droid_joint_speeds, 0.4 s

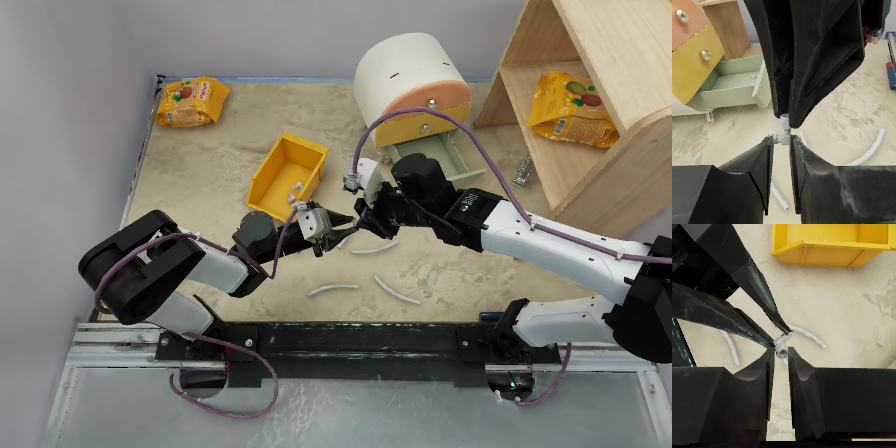R joints 51 72 50 -15 -10 -12, 210 -9 166, 35 72 -59, 92 -40 6, 13. L joints -42 85 12 76 28 8, 211 12 143, 34 -94 3, -93 -34 -16, 18. Camera -168 31 879, 46 1 -89, 1 -100 -1

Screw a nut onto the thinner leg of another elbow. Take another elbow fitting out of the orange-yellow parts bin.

[0.21, 0.38, 0.58, -0.78, 0.76, 1.49, 1.00, 0.00, 0.00, 0.00, 0.00, 0.00, 0.00, 1.00]
